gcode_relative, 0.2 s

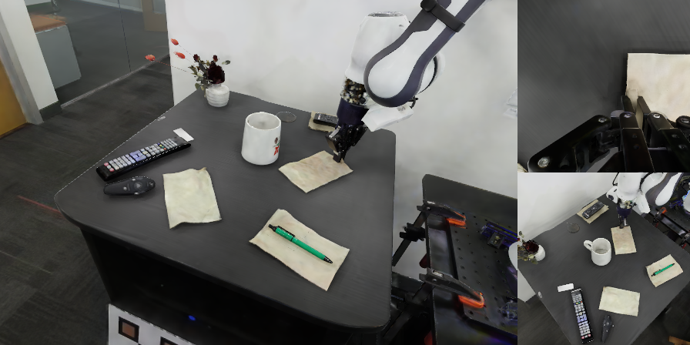R 435 -174 22, 0 0 -100, 56 83 0, 9. Camera 444 525 481, 22 -74 -63, -93 -35 9

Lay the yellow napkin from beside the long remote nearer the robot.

G91 G1 X0.0 Y0.0 Z0.0 A0.0 B0.0 C0.0 S0.2
